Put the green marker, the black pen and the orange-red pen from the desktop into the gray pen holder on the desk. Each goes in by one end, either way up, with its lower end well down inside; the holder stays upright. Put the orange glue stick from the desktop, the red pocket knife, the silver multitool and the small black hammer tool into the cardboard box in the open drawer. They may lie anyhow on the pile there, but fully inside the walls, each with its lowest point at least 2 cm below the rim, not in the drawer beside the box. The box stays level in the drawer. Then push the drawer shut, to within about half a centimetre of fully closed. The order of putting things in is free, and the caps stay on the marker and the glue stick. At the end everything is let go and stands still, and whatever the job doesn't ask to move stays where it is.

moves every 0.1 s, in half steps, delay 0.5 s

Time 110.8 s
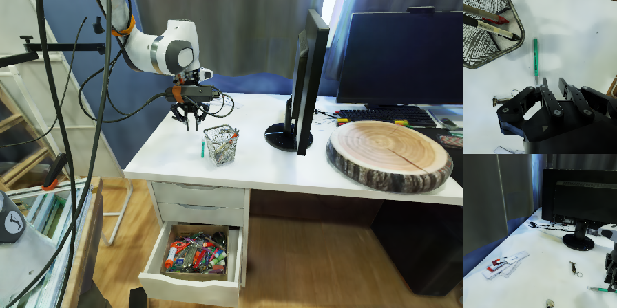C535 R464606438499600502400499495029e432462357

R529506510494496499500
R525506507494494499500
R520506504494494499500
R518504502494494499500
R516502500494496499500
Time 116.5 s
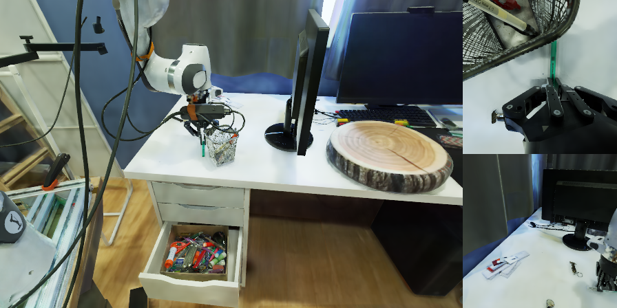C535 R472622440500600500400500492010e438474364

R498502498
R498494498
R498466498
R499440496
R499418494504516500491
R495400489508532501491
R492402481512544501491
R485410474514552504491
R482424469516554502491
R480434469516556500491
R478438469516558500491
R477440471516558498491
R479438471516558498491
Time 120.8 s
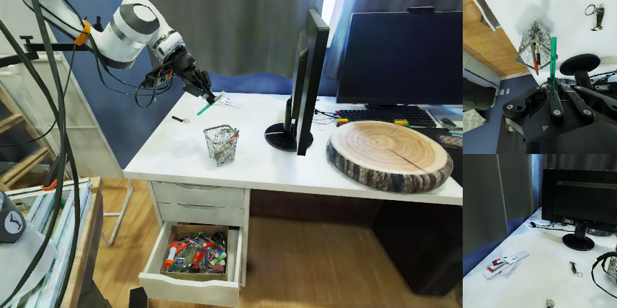C535 R486573425563575478535498594010e374468362

R487518456499512512491
R483518462499512512491
R480518465499510512491
R480518467499510512491
R480518467499510512491
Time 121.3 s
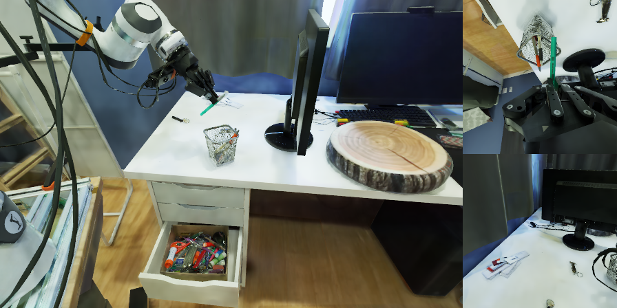C535 R489571422563574476538498592010e374468362

R481516471499508512491
R482512482501506510491
R483508492501504508491
R486506498501500508491
R492504503
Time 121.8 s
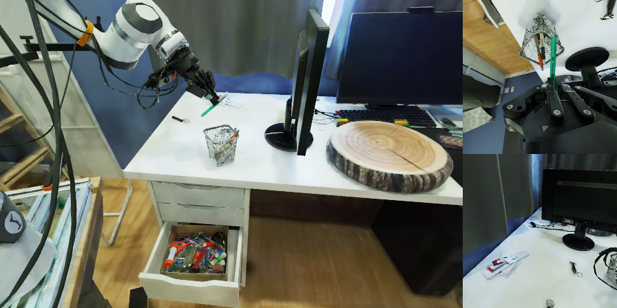C535 R489572420563573474540498592010e374468362

R498502504
hold
R506502501
R506502499
R506502499
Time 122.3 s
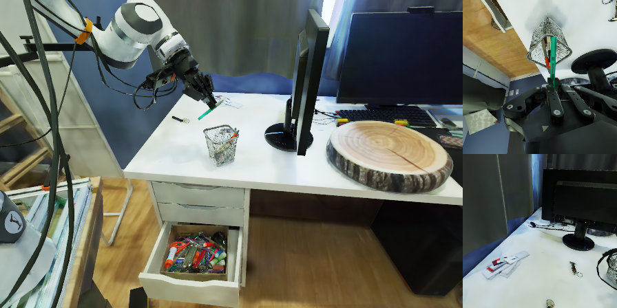C535 R487573416559576472543500590010e375466361

R508500501
R508500501
R506500503
R505500505
R503500504
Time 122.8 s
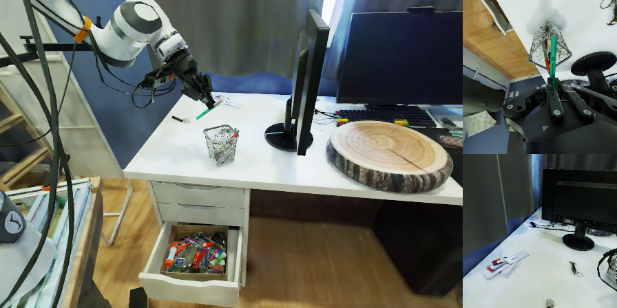C535 R486574417558577472543500590010e376465361

R503498506
R503498506
R503498504
R503498504
R504500502
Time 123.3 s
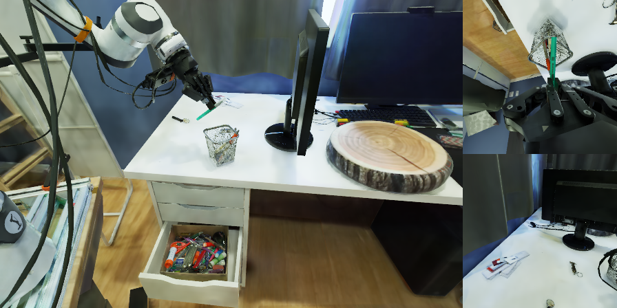C535 R486574416557577472543501590010e376465361

hold
hold
hold
hold
hold
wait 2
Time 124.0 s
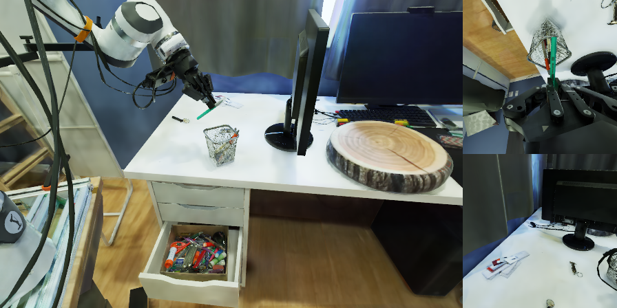C535 R487573417558577472543501590010e376466361

hold
R509492495496502487491
R519482490489502474491
R526476487483502460491
R530470484478502447491
R531464482473502440491
R531460482472502436491
R536466482475500440491
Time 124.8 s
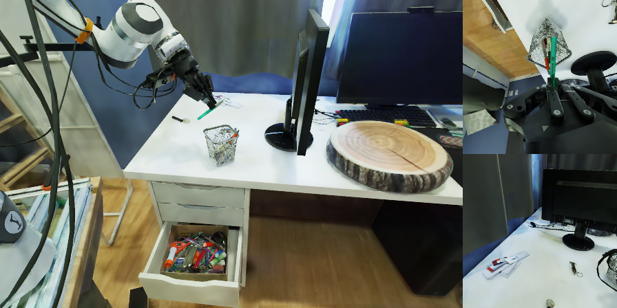C535 R487574417559576472543501590010e375467362

R540474485479500445491
R534504488487500460491
R523528495491502473491
R510544499496502481491
R505530505500502488491
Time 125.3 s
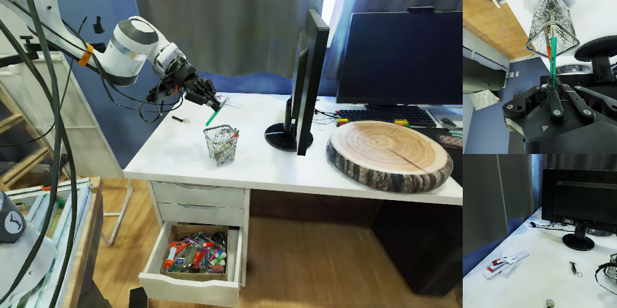C535 R491574414574556464543502590010e366481366

R505526505501502492491
R503522506503502494491
R501524506504502497491
R501524504504502497491
R501522504504502497491
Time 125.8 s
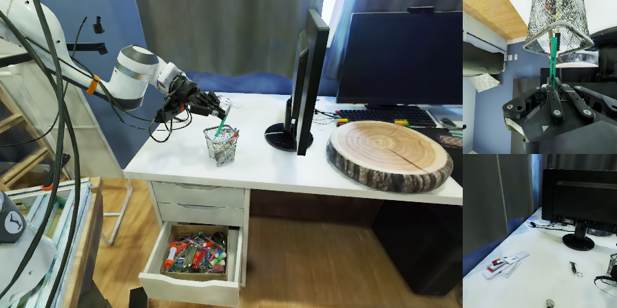C535 R496580412583539460542502591010e361498370

R501516504504502497491
R501514504504502497491
R501512506506502497491
R501512506506502497491
R501510504506502497491
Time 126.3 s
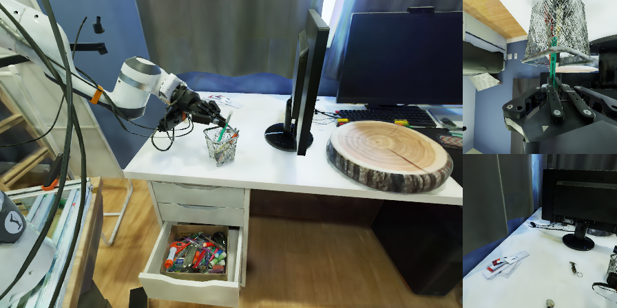C535 R496587412584538460542503591010e362503371

R503504504506502497515
R503500504504502497515
R503496504504502497515
R501494504504502499505
R501494504506502499500
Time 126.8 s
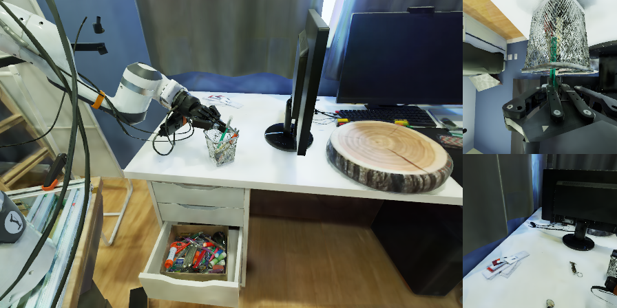C535 R496591412584537460542503591010e363505372

R500492504506502499500
R500492502
R500492502
R500492502
R500492502
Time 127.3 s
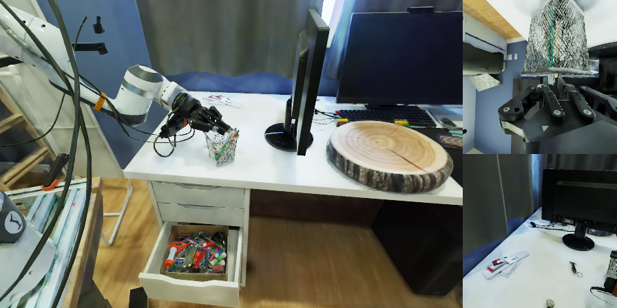C535 R496592412584537460542503591025e363506372

R500494500
R498496500
hold
R496500500
R496500498
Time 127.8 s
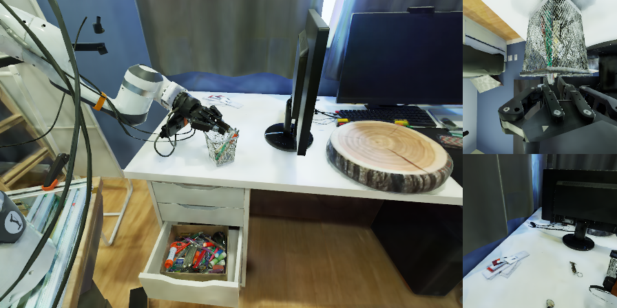C535 R496592412584537460543500590024e363506372

R496500498
R496500498
R499500496
R499500496
R499502496
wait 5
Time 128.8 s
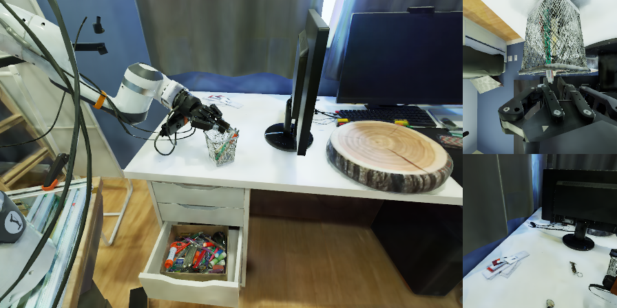C535 R496591413584538460543500590024e363505372

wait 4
R485474508
R467446518
R461432541504492513500
R459422557509486525500
R474446565511480538500
R492472567514476546500
R508498564514476550505
R518514565514476552505
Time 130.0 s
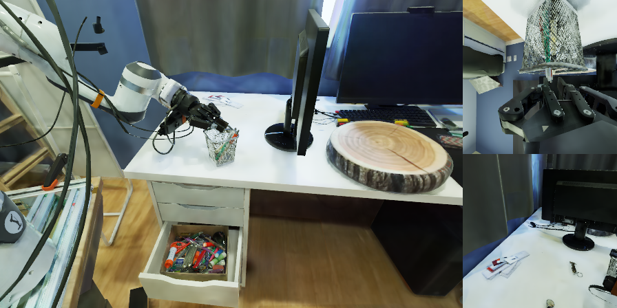C535 R494589415584538462542499591024e363503371

R520526569513476554505
R515532574511474554500
R512530580509474556500
R510530584509472556500
R510530584507472553500
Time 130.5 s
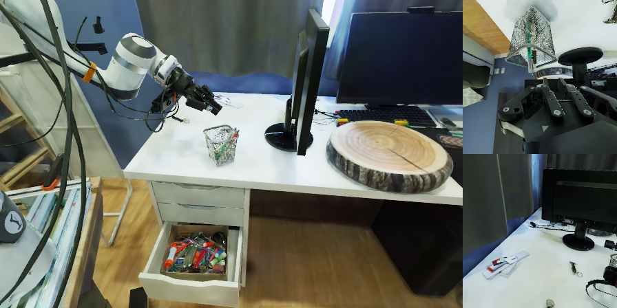C535 R490582427579557477528500596028e367487369

R512532582505472553500
R512536578501472553506
R513544574499472552506
R514554566494474548506
R511560558491478541500
